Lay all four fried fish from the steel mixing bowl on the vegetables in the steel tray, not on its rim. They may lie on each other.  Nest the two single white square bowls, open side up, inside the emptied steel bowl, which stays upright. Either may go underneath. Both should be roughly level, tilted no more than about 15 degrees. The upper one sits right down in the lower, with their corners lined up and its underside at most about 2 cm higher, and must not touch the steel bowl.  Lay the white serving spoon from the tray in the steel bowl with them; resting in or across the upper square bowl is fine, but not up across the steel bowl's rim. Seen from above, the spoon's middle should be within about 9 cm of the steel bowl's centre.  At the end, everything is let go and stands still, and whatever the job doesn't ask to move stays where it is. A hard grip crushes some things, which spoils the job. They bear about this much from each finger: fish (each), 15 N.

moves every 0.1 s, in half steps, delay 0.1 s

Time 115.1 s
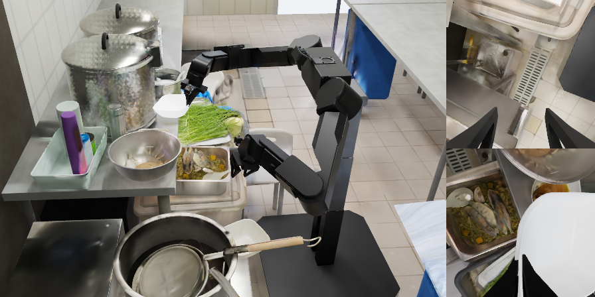C535 R463741677468594487408473527004e514708753 L516771597468594512588524540049e571721523

R440502362499490493497 L563506367483488501500
R436508364499494493497 L568512373484488500500
R431508367499494493497e452440352 L566506372486488502500
R433506376502496493497e464430350 L559504386486488499500
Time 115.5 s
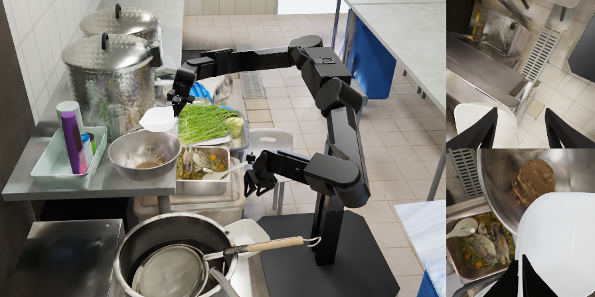C535 R453740650474595481404478519004e502703728 L528773571465594501584531545049e591703515

R430502394507498496497 L551506402487490497500
R445506415502500496497 L540508420490492501500
R460510442502504496497 L538508421489490499500
R472508479 L525502445493494498500
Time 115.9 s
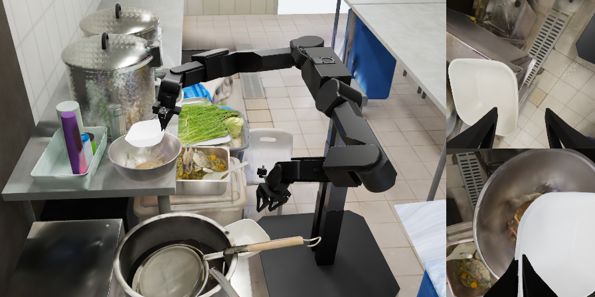C535 R443740628479595479403482513004e498693703 L537775555465593494581534547049e602688514

R480502501504506502497 L509498474
R491500502 L499496493
R496498501 L499496496
R496498498 L499498496
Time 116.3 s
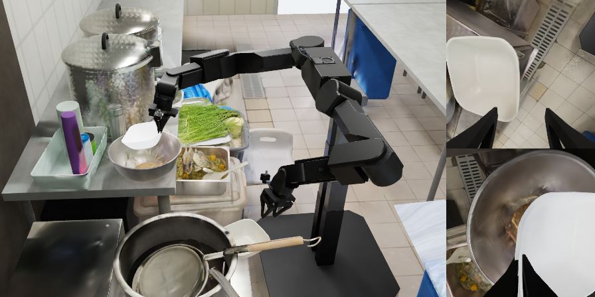C535 R441741627480596479403482515004e498692698 L540775549465593491580535548049e605684514

R496498498 L499498498
hold
hold
R502500496
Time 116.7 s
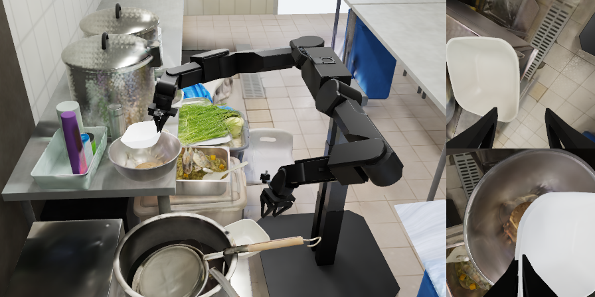C535 R440741628479596480403481515004e498692698 L540775550465593491580535548049e605684514

R503500495
R502500496
R502500496
hold
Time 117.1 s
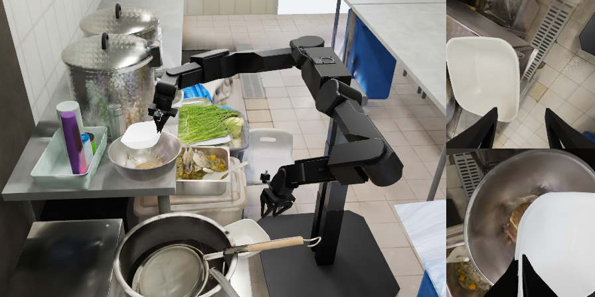C535 R440741627479596481403481515004e498692697 L540775550465593491580535548049e605684514

hold
hold
hold
R496526501 L488528495500500500485
R493552501499502498497 L478558490500500500485
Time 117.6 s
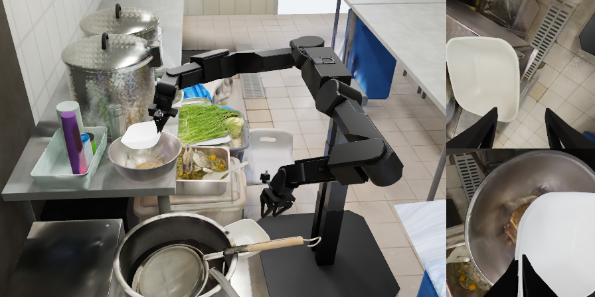C535 R440741627478595480403480515004e498692697 L539775549465593490580535548046e604685514

R497590503501502494497 L478572492500500497492
R498618501502502493497 L487568497
R503620503502502490497 L489552493
R503600503502502493497 L492548494
